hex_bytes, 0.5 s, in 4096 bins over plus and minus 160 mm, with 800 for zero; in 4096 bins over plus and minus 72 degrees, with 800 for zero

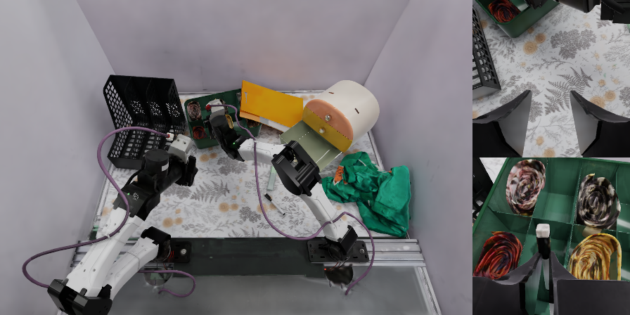R -117 859 681, -39 29 87, 91 0 41, 9. L -169 743 416, 38 49 78, 90 0 -44, 45. Camera 955, -2 86 52, 100 2 0

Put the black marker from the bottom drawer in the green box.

7F57FD801800800800FFF8008008008008008007D5
